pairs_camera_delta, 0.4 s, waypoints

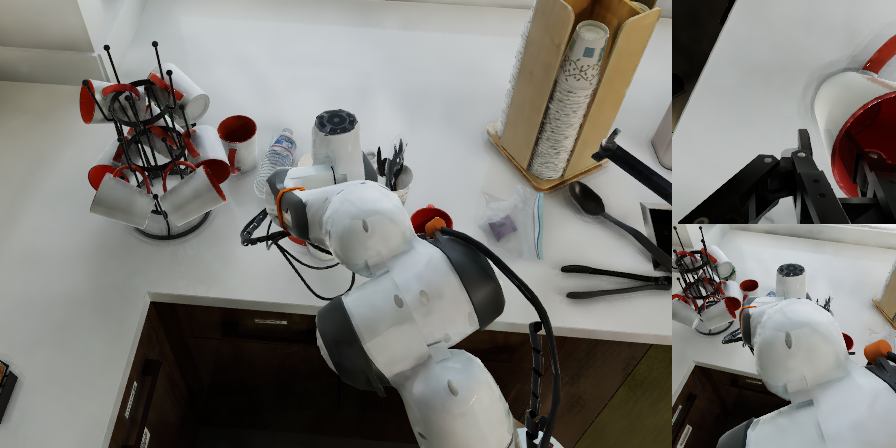R -2 24 1421, 0 56 83, -40 -76 51, 27. Camera 1245, 0 -60 -80

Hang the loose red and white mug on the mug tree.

position x=-3 y=-1 z=+4 rotation rx=+0.3 ry=-1.0 rz=+0.6 grip=-27
